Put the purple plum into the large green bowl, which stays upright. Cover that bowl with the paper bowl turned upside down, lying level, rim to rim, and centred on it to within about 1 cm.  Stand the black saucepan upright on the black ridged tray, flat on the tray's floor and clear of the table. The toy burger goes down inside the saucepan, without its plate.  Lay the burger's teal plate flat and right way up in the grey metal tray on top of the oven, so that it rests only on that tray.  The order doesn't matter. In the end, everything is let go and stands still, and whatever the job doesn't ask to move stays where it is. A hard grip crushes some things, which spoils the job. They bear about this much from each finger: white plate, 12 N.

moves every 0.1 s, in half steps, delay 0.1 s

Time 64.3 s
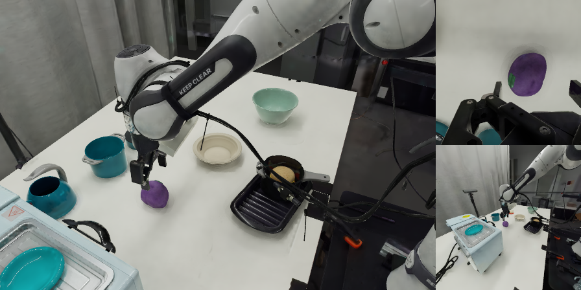C538 R459650400500600500466500406087e559531363

R492498501
R494494501
R496494499
hold
R503500496
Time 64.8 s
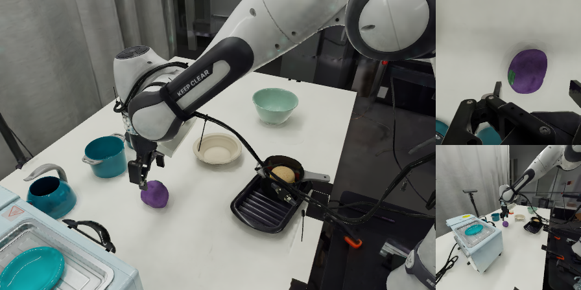C538 R457651401499600500466500406087e559532364

R505500497
R506500499
R506500499
R506500499
R504500499
hold
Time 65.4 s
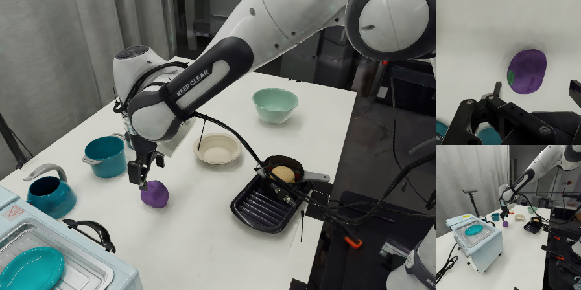C538 R458651401499600500466499406087e558532364

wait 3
R499526504
R497548506500502500500
R497554506
R493560505
R487554506
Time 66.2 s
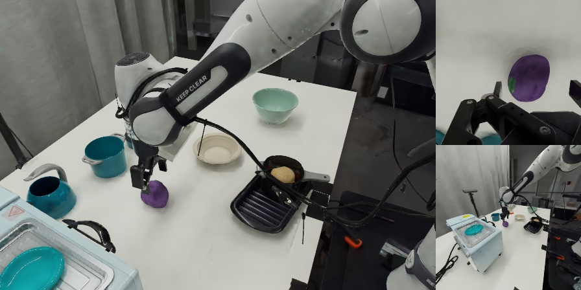C538 R459657401502600498466499406087e557534365

R485548506
R485538508
R485532508
R485526508
R487524508
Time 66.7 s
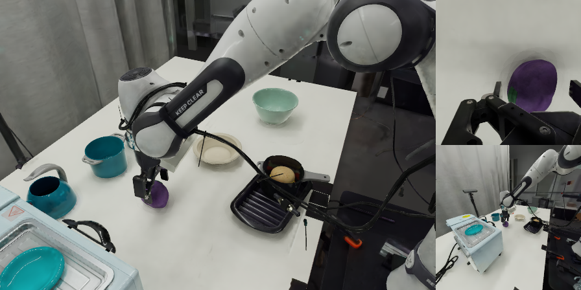C538 R459664401502600498465498406087e554537366

R487524508
R487524508
R487522508
R487516508504502503460
R487510508504502503460
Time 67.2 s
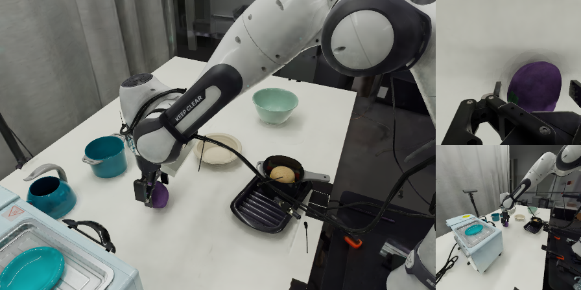C538 R459667401502600497465498406086e553538367

R487506508504502503460
R489504509504502503460
R489504507504500503460
R491506507504500503460
R493506505504500503460
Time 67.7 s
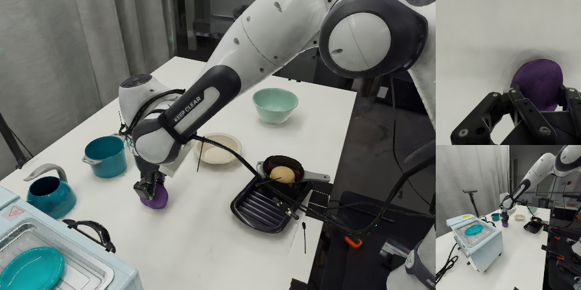C538 R458667401501600498464498407041e553539367

R497506504504500503460
R500504502502500500460
R502502502502500500460
R502502500500500500460
hold
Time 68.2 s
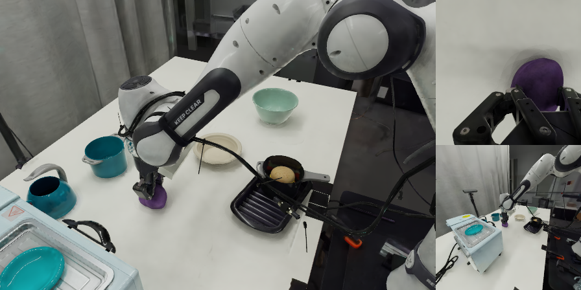C538 R457667402500600499464499407039e553539367

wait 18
R502472498
R502446498
R513416510
R525388522
R547394539
R564410551
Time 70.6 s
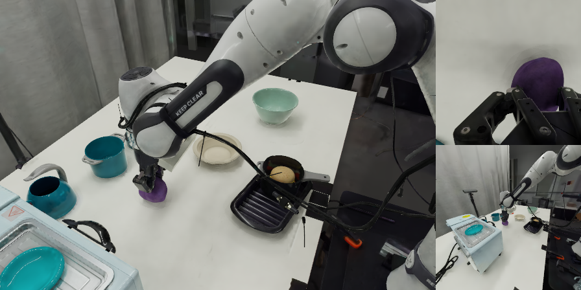C538 R458661405499600500463500407038e555537367

R577434555
R564456535496496499490
R562464535496496499490
R560464536496496499490
R564462545
